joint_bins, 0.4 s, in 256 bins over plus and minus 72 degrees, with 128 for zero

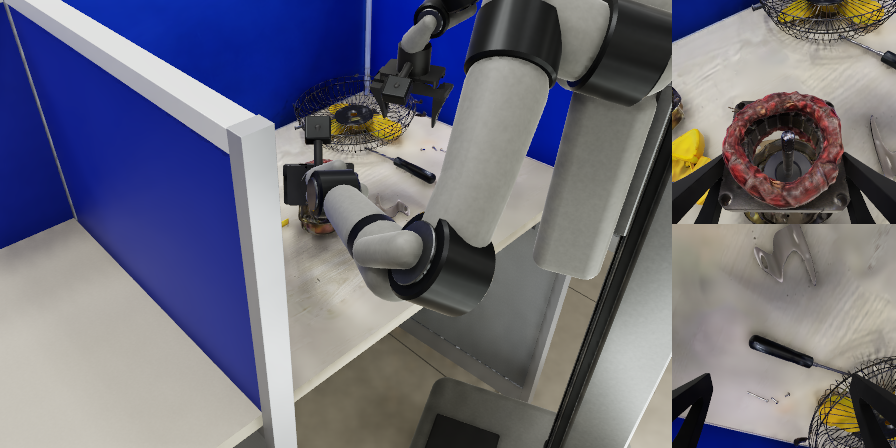R joints -55 72 -75 -141 -7 57 -58, 307 -170 172, 0 0 -100, 100 4 0, 89. L joints -14 51 -48 -118 25 16 -17, 408 1 105, 39 -77 -50, -89 -45 0, 70. Camera 0 807 715, 33 -71 -62, -91 -42 0

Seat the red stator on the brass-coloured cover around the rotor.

128 128 128 128 128 128 128 252 129 127 128 130 127 127 127 82
